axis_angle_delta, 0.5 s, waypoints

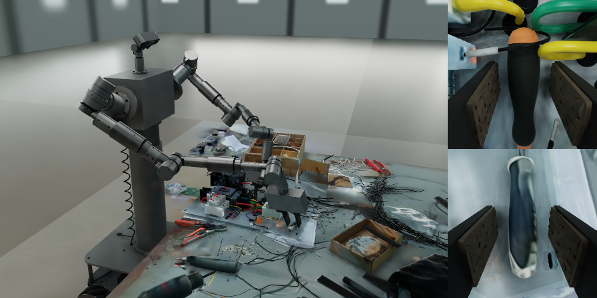R 703 -174 37, 22 29 -93, 96 -25 15, 39. L 531 -40 32, -2 -34 -94, -100 7 0, 38. Camera 937 -1615 865, -32 88 -34, 94 34 0

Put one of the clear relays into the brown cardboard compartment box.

right position: -0.1 -0.1 1.0; rotation: 0.25 0.90 0.35 0.1; gripper: 3.8
left position: -0.1 -0.1 1.0; rotation: -0.26 0.80 -0.54 0.1; gripper: 3.8
